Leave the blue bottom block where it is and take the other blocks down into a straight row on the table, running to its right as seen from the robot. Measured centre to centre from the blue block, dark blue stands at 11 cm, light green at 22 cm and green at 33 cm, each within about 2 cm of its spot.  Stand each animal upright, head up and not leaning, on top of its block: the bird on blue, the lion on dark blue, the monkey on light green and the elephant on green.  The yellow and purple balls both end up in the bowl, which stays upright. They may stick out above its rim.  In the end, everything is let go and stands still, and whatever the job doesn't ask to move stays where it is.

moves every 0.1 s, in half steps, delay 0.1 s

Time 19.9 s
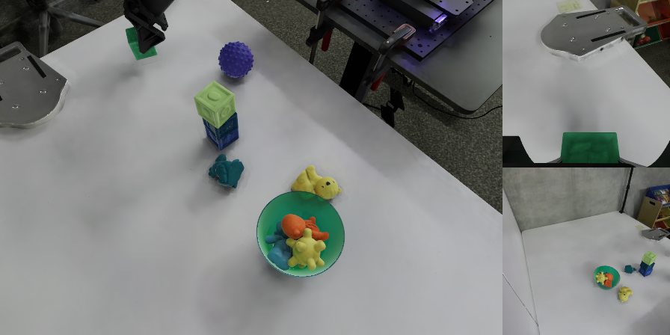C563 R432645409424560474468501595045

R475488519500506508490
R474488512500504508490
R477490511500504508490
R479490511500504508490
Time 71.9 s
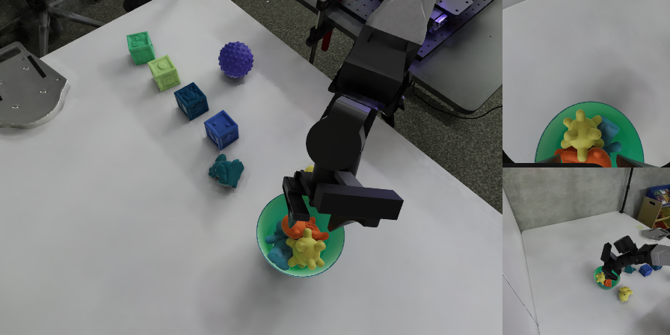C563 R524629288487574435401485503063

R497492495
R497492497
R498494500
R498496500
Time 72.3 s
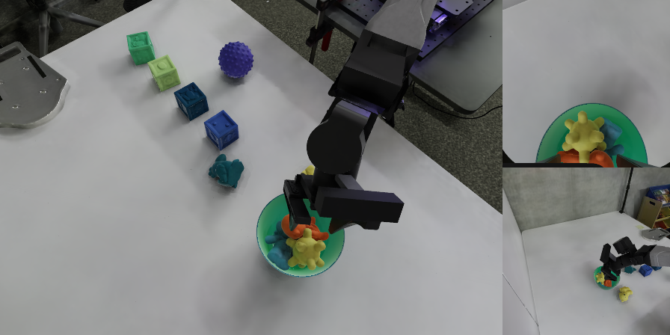C563 R524630288487574434401485503063

R498496500
R498496500
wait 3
R497514487503502503500
R496530474505504503500
R497534477505504503500
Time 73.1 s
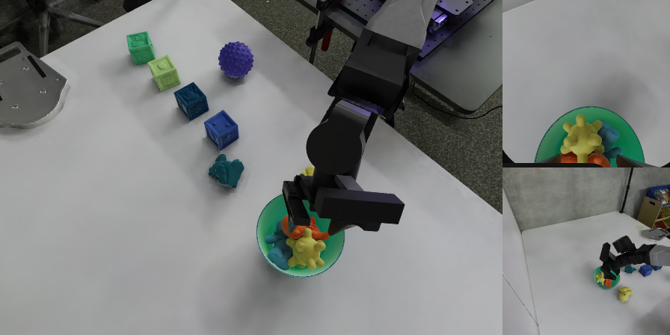C563 R523628285486573433401484503063

R502554490510504502500
R502560499510504500500
R498554500508506502500
R498548501508506502500
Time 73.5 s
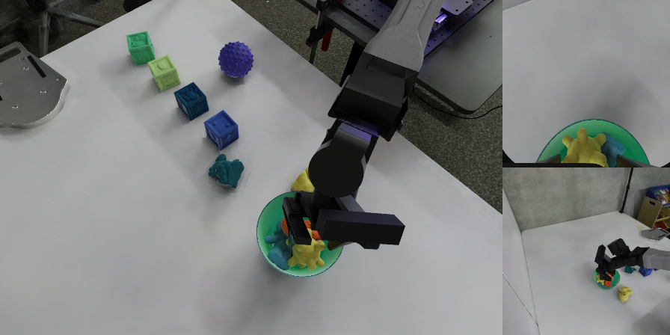C563 R524633282486573433401483502063

R498540501506504501500
R498534500504504501500
R498530501504504501500
R498530501
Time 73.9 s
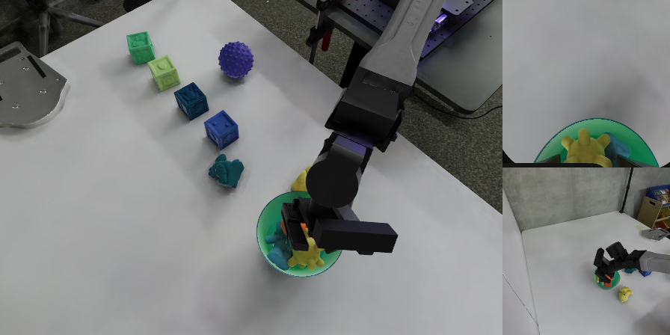C563 R523638281486574435401483502063

R498532501
R500532502504504501500
R499528504504504501500
R499524504504504501500
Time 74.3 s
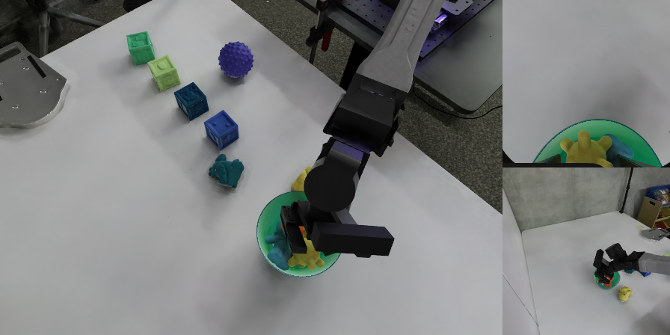C563 R523640281486574435401483502063

R499518504
R499516504
R499518504
R499518504
R501516504
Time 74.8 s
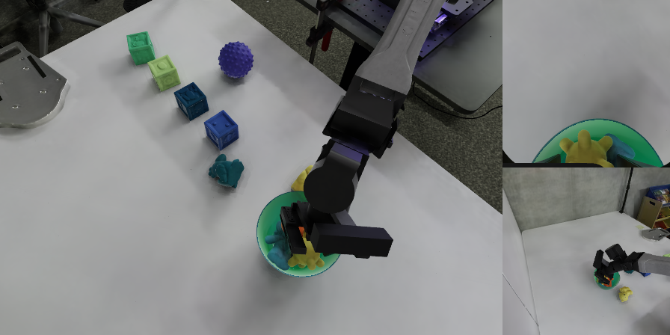C563 R523641281485574435402483503063

R501510502
R501506502
hold
hold
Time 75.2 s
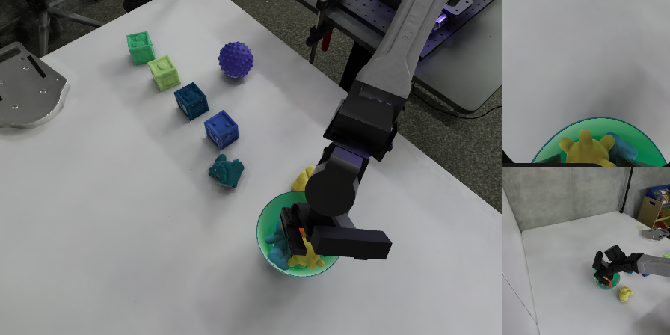C563 R523642281484575436402482503063

hold
hold
R501502502500500500495
R501502502502500500495
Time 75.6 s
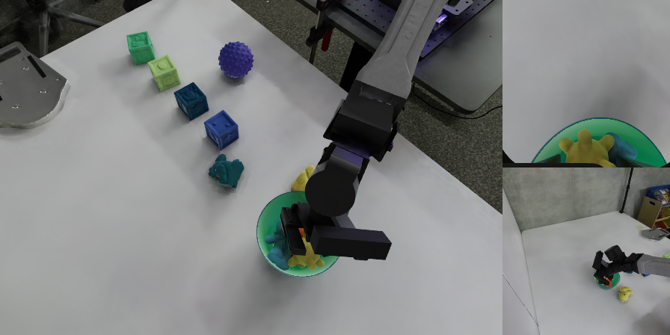C563 R523642281484575436402482504063

R501504504502500499495
R503504505502500499492
R501504502502500499495
R501502502502500499492
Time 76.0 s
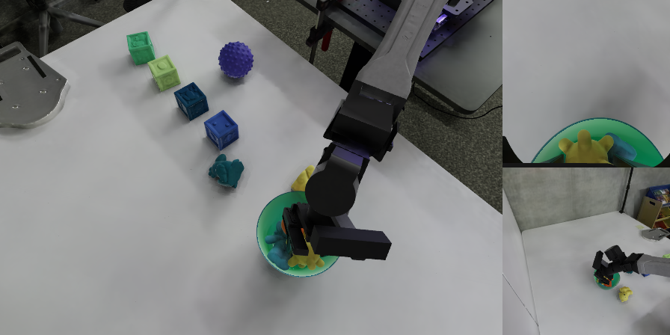C563 R523642281484575436402482504053

R500502502500500500492
R500502500500500500495
R500502500500500500495
R500502500500500500506
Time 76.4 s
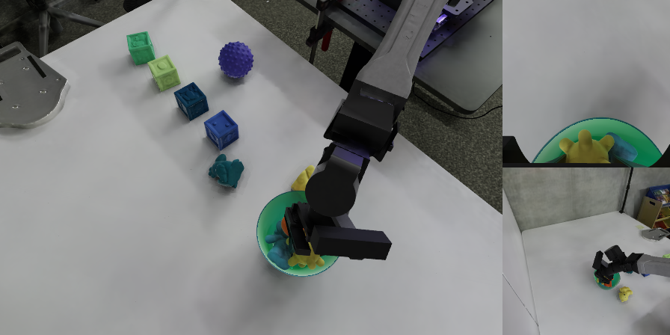C563 R523642281484575436402482504049

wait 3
R499492498
R497484495498500501500
R496472493495500503500
R494462490493500503500
R493454488493500504500
R491446486490500506500
R490436483488500505500
R490426481488500507500
R489416479486500507500
R487406476484500508500
R484392472481500510500
R483380469479500511500
R481372469478500513500
R481364467476500513500
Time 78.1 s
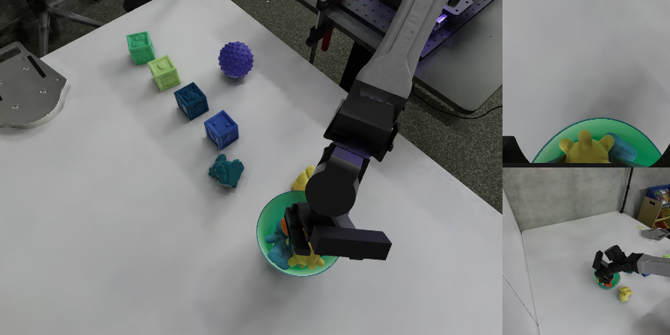C563 R523642281484575436402482504049

R483370467476500513500
R484380472479500511500
R487394476483500510500
R490404481486500509500
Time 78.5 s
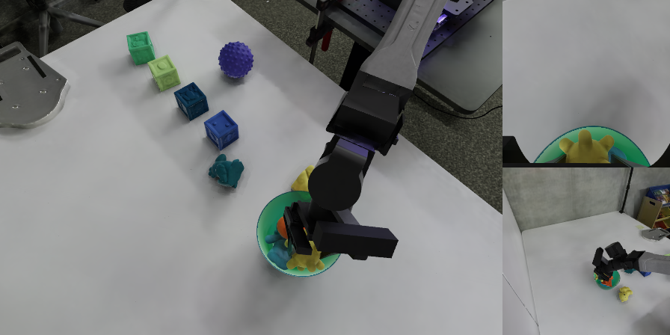C563 R522637279482572433402480505049

R490408481486500507500
R490408481486500507500
R490412481486500507500
R490422481486500507500
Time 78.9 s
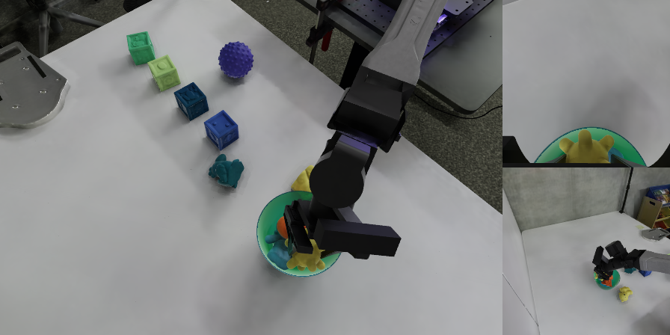C563 R522634279482571432402480505049

R493446488490500506500
R497478495
R500508500
R501524502
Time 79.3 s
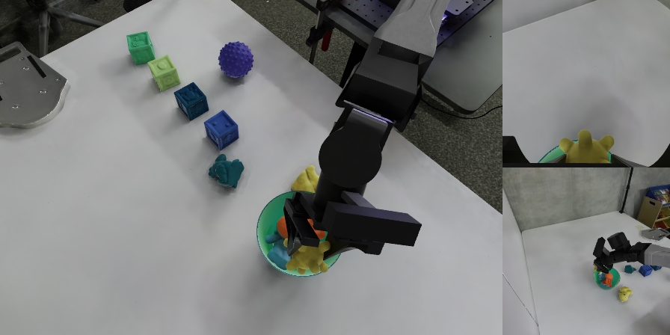C563 R520622276479566428403476506049

R501524504
R501524504
R501524504
R503522505
R503522505
R503522505
R503524505
R503522505
R527506508504498491500
R549488512504498482500
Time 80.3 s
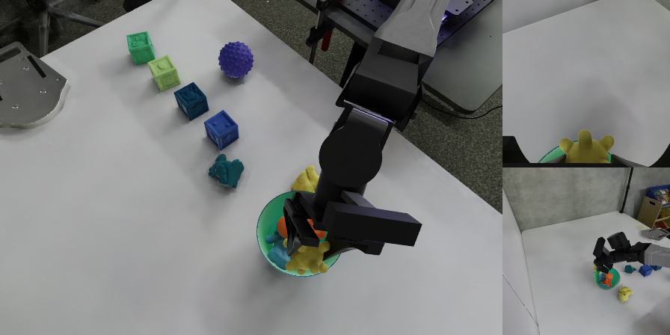C563 R520622276479565427403476507049

R574482516505498472500
R590456511499498469500
R584428501490498471500
R583422495486498472500
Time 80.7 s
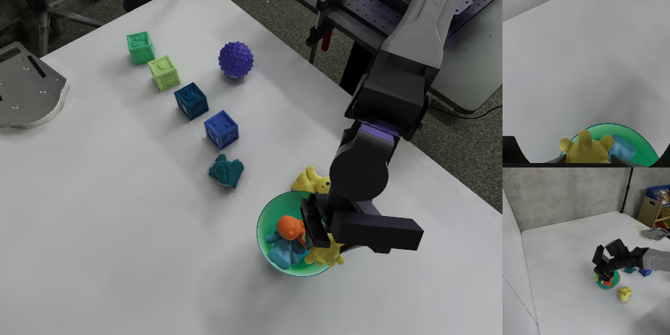C563 R530630280487574434401488506049

R585436498487498470500
R581458499491498469500
R583482505496498466500
R583494505496500466500
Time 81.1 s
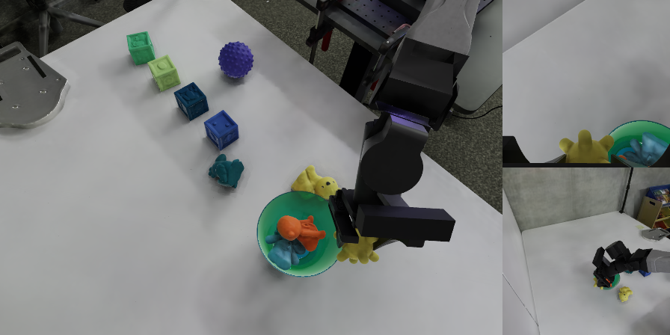C563 R542628281497574433400502506049

R579492506495500468500
R573494505495500470500
R569494502494500472500
R562494500493500476500
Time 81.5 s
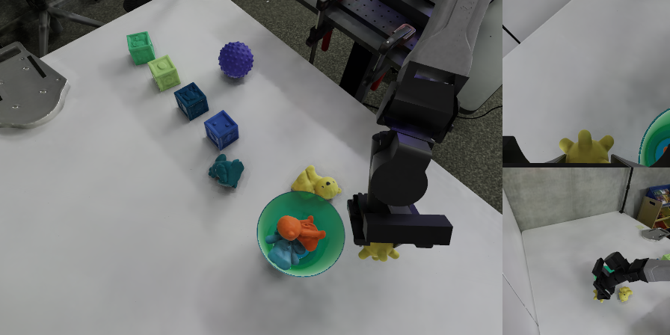C563 R554638283508576435402516507049

R551496500495500478500
R541498500494498482500
R531498499495498485500
R528506505497498487500
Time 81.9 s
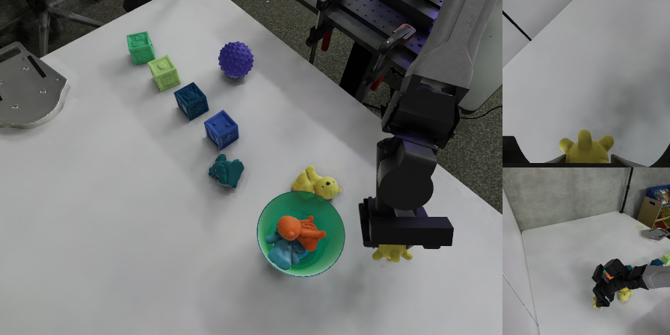C563 R560642284513574434403524508049

R522504503498498489500
R519510507500498490500
R516512504500498492500
R513518505501498494500
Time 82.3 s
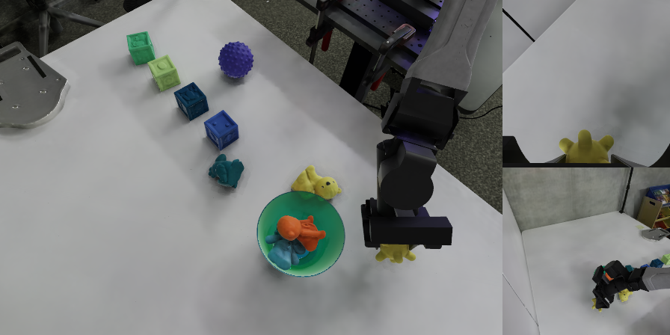C563 R562642283514573433404526508049

R514526510502498492500
R516532512504498493500
R516536512504498493500
R516530512504498493500
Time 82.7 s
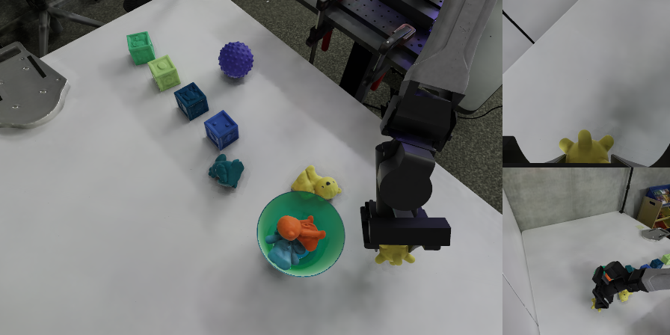C563 R562644282514572432404526508049

R514522511504498493500
R514516511504498493500
R512512509504496493500
R512512509504496493500
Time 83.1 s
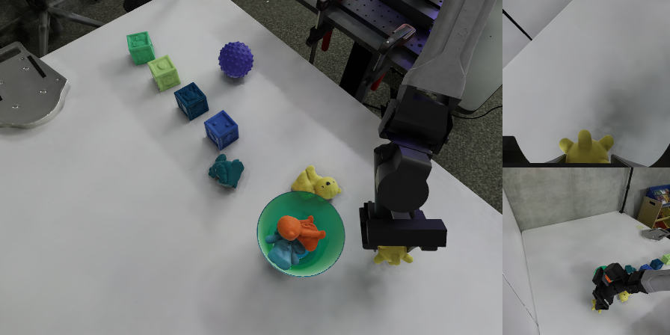C563 R562646283514572432404527508049

R513512507503498495500
R509508506
R507504506
R505502503
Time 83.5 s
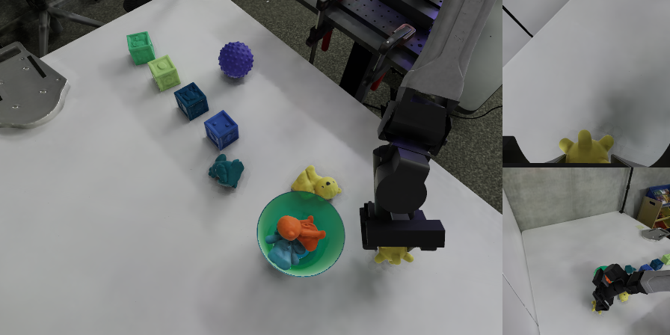C563 R563647283516572433404528508049

R505502503
R503502503
hold
hold
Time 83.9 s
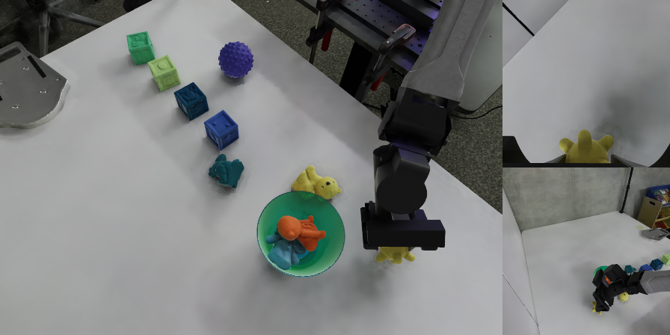C563 R564647284517573433405529507049

hold
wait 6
R493496494501502502500
R488496489503504503500
R489500487
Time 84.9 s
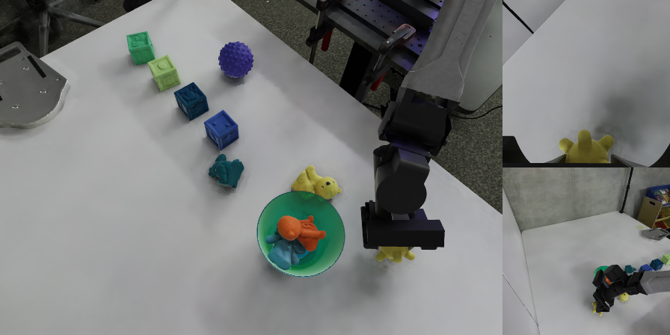C563 R564648285517574435405530508049

R485502478497504505500
R486502480497502505500
R486502480497502505500
R487500478494502507500
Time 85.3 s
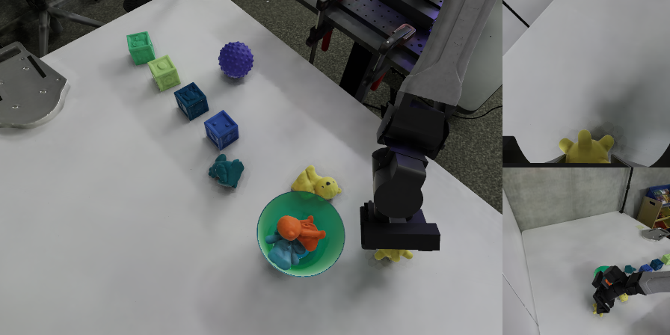C563 R564650285518575436405530509049

R488504483496502507500
R490506483497502505500
R489506485497502505500
R489506485497502505500
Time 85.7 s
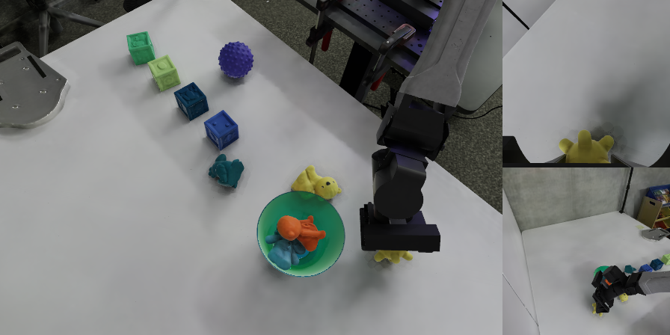C563 R564650285517574436405530509049

R489506485497502505500
R491506488
R491506488
R492506492
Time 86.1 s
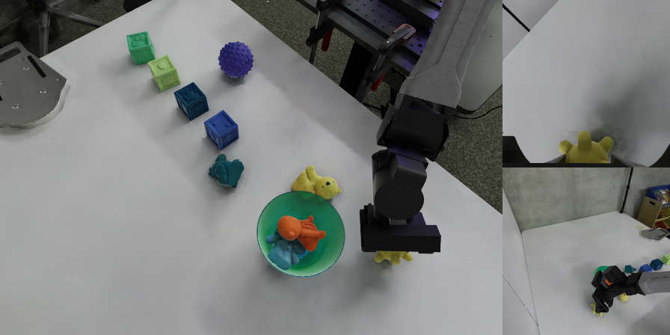C563 R564650284517574435405530509049

R493506494
R495506497
R494506499
R494506501
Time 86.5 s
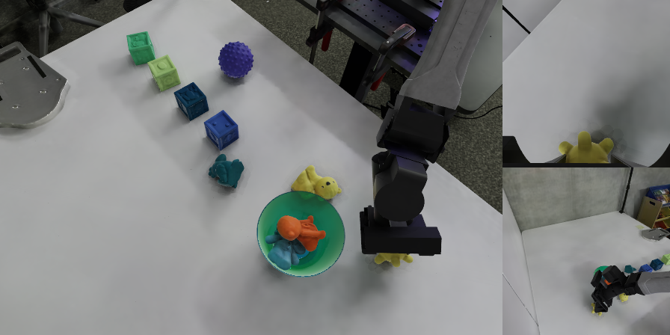C563 R564649283517573434405529508049

R496506501
R495506503
R495506503
R495506503
R495506503
R495506503
R495506503
R495506503501502502524
R495506503501502502524
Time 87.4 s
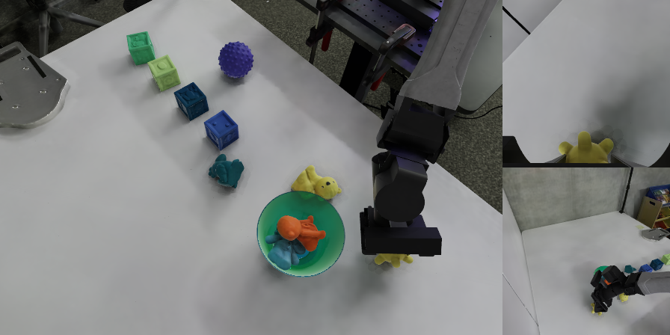C563 R563650282516573434405529508053

R499504506504500501516
R503494503
R501494502
R498492500
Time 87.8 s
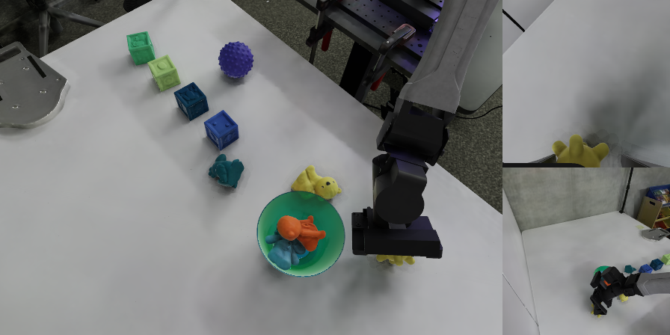C563 R563651283515574435404528510074

R498482500
R496470499496498499500
R496456501
R497446505
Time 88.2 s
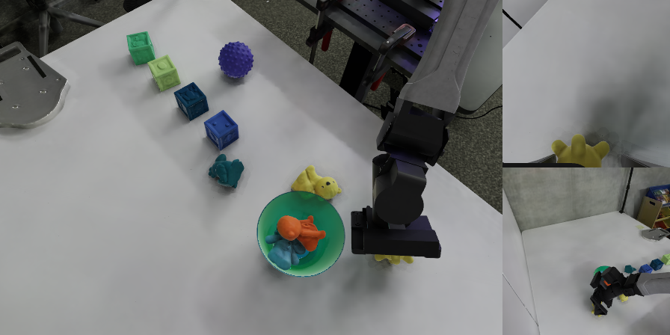C563 R563652283514575436404527510074

R499430512494498499500
R498414518494498499500
R492402515492498500500
R488394507489498502500
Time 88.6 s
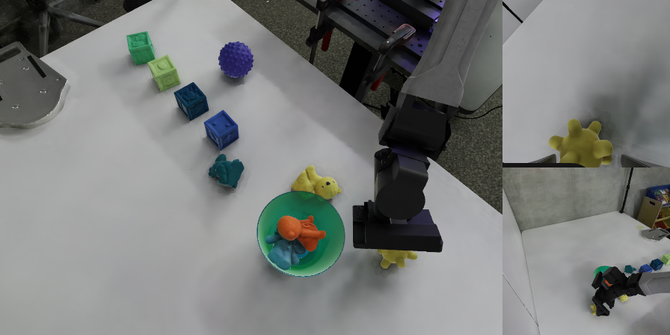C563 R564650287515577438404527511074

R489402502487498501500
R491414502488498499500
R497432503490498498500
R499444504492498498500
